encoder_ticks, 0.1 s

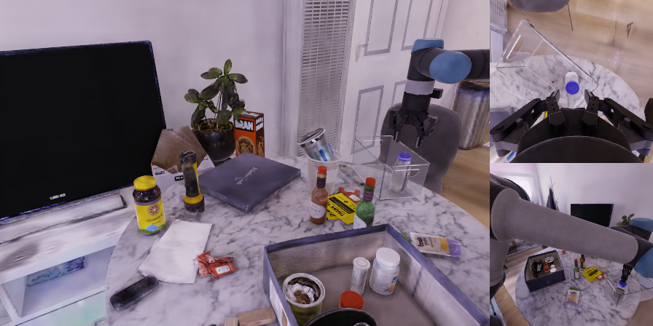R joints -225 -55 78 -112 -90 45, 592 -406 188, 0 0 -100, -100 0 0, 54. Camera 265 604 582, 66 -60 -44, -69 -73 -3
-514,1420,2931,768,1024,2557,54

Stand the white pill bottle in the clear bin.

-494,1395,2962,762,1024,2591,54
